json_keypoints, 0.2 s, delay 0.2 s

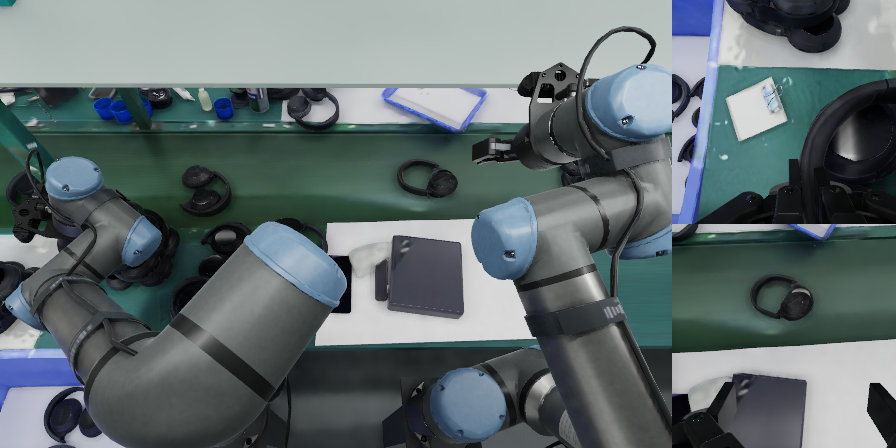R 371 -300 427, 51 -2 -86, -4 -100 0, 88. L 294 551 187, -4 44 -90, 100 6 -1, 10. Camera -81 11 952, 52 -1 -85, -1 -100 1
{"right": {"points": [309.7, -297.8, 530.3, 372.7, -246.2, 427.0, 368.3, -353.7, 426.7]}, "left": {"points": [298.9, 498.1, 294.9, 309.3, 552.0, 187.2, 279.4, 550.2, 187.6]}}

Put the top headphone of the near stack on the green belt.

{"left": {"points": [293.4, 485.2, 315.9, 299.0, 539.1, 208.4, 279.1, 538.0, 208.6]}}
